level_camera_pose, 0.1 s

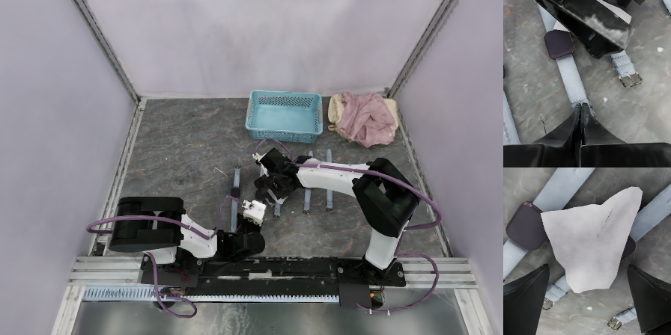R 73 850 373, -20 94 27, 81 0 59, 86. L -5 846 284, 40 39 83, 90 0 -44, 2. Camera 869, -3 87 50, 100 3 0
R518713343480594527581500559086 L499712321540539583590500456002

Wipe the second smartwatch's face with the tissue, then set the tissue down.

L498713320540542581589502455001
